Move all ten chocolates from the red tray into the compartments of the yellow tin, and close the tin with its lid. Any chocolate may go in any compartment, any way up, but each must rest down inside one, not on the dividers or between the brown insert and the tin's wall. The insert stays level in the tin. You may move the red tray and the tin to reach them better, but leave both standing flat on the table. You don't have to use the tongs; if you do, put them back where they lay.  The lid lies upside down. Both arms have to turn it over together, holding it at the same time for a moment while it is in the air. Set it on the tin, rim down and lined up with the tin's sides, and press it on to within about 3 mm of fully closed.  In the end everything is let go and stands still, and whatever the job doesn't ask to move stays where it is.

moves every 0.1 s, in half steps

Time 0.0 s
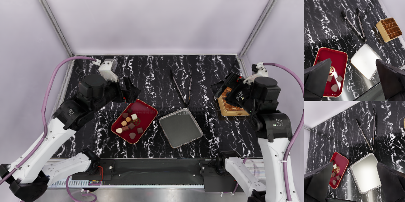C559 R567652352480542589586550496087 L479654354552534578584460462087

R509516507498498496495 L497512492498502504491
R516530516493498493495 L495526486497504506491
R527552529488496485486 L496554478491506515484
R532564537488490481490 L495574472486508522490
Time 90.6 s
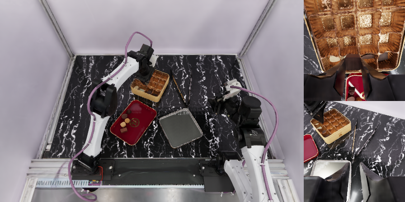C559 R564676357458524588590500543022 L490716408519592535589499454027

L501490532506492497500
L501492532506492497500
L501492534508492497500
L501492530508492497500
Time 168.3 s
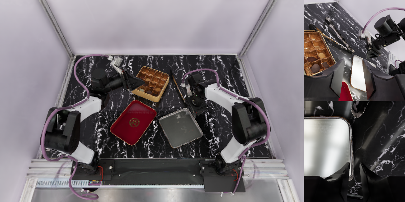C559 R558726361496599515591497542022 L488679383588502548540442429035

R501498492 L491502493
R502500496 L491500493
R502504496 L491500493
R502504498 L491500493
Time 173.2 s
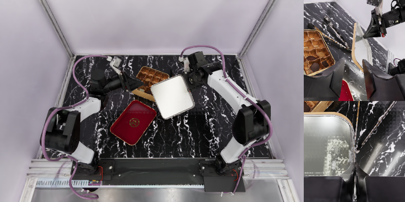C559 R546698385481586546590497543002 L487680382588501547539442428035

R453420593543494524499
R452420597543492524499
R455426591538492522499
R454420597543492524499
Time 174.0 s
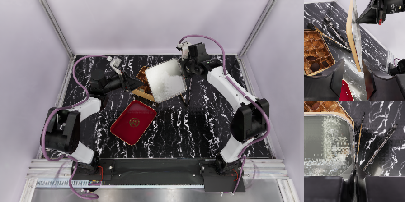C559 R538687400469570565589498545002 L487680382588501547539442428035

R476438561528496515499 L499474494506500499500
R478440559528496515499 L499466492510498497500
R478442557526496513499 L499466492510500497500
R481446550523496512499 L500476496508500497500
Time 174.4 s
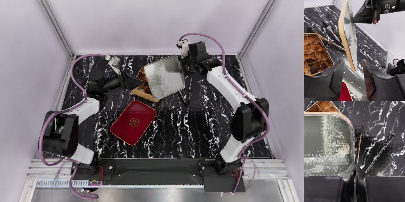C559 R536685403467566568589498546002 L487676381588499547538444426035

R485450546521498512499 L500492500502500500500
R486454542519498510499 L500502504
R488456537517498510499 L501508506498500500500
R488456537517498508499 L503514508496500500500
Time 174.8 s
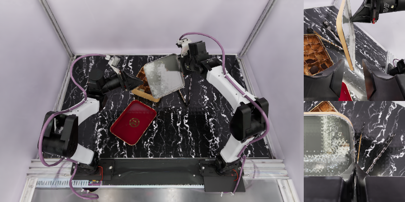C559 R535684405466564569589498546002 L487675381588499547538444426035

R490458535517496508499 L503518508
R491462533515498509499 L503518508
R494472523511498507499 L501516508
R497484512506498503499 L501514508
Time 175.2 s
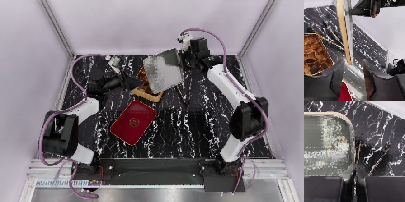C559 R535679409463558573589498546002 L487676381588499547538444427035

R496496502 L501512508
R498502498 L501512508
R500504496 L501512508
R500506496 L501510506
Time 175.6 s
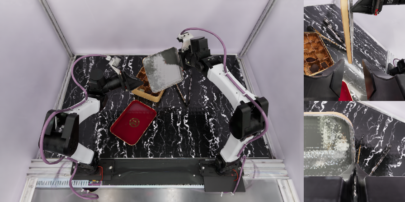C559 R534678409462557573588498547002 L487678382588500547539443428035

R500506496 L500502504
R502506498 L500496502
R502506498 L500494502
R502506496 L500496502
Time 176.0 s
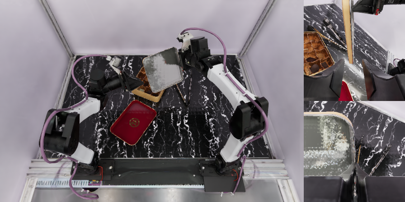C559 R534678409462557573588498547002 L487678382588500547539443427035

R500504496
R502506498
R502506498
R502504498
R500504498
R500506498
R500504498
R502506498
R502504498
R502504498
R500504498
R500504498
R500504498
R502504498
R502504498 L507498509
R502504498 L514498519500498500500
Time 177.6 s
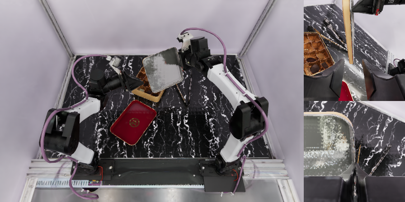C559 R534678409462557573588498547002 L487678382588500547538443427035

R502504498 L527496529
L538492536502496502500
L546492536
L549492529
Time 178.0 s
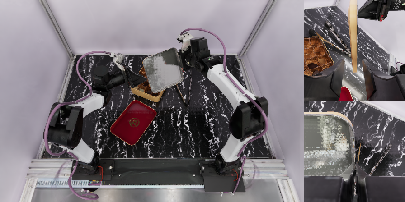C559 R534679409463558573588498547002 L491678388588500548539443428035

L534498519
L521500510
L511500505
L510500501
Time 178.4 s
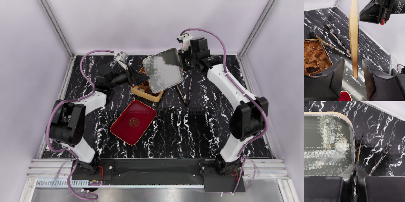C559 R534679409463558572588498547002 L493678389587500548540443428035

L510500501
L510500499
L510498499502500502465
L506498499502500502465
